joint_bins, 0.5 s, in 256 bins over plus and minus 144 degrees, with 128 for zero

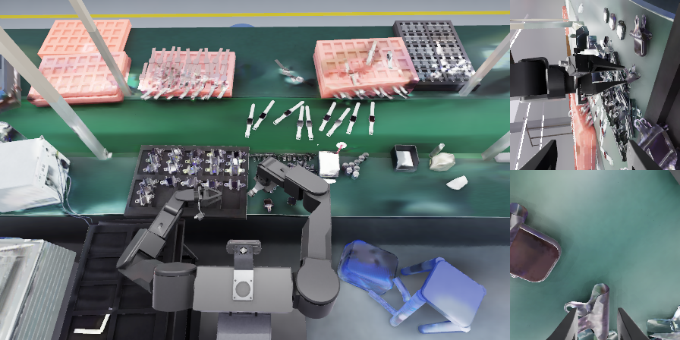R joints -71 8 93 -53 3 74 10, 505 -63 46, 1 -1 -100, 71 70 0, 26. L joints 21 -40 -34 85 -54 0 57, 422 152 141, 18 -97 -19, -3 18 -98, 45. Camera -86 -47 1352, 47 3 -88, 2 -100 -2

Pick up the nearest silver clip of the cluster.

128 127 131 130 132 125 122 70 128 128 128 128 128 128 128 118
